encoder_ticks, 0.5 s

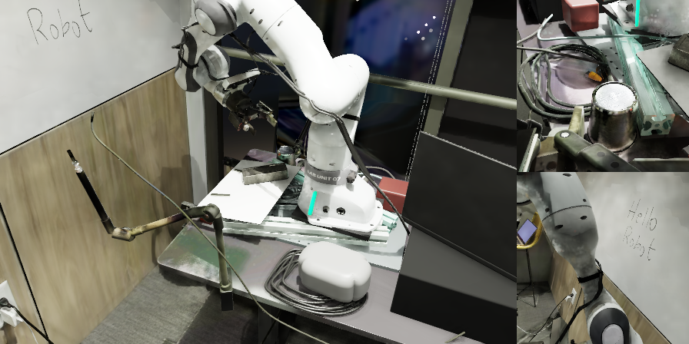R joints -2 49 -32 -102 5 77 -21, 271 -215 118, -87 35 -34, 37 93 0, 88. Camera -249 947 790, 36 -76 -55, -90 -43 0
2028,2608,1679,885,2110,2925,1804,88

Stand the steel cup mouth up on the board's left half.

1961,2803,1722,976,2106,2824,1787,88
